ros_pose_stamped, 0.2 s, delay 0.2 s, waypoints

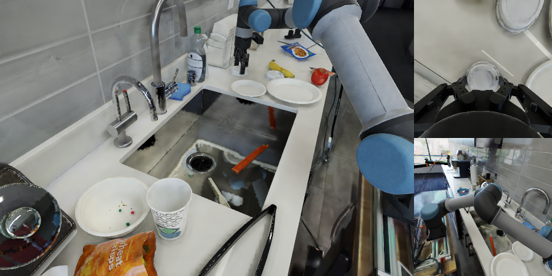R 672 -528 18, 0 0 -100, -64 77 0, 80. Camera 292 603 512, 33 -72 -61, -89 -46 5
pose: {position: {x: 0.6717, y: -0.5284, z: 0.0180}, orientation: {x: 0.340, y: -0.940, z: -0.002, w: 0.000}}
gripper: {position: 0.0802}

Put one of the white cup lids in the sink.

pose: {position: {x: 0.6717, y: -0.5284, z: 0.0366}, orientation: {x: 0.344, y: -0.939, z: 0.001, w: 0.000}}
gripper: {position: 0.0770}
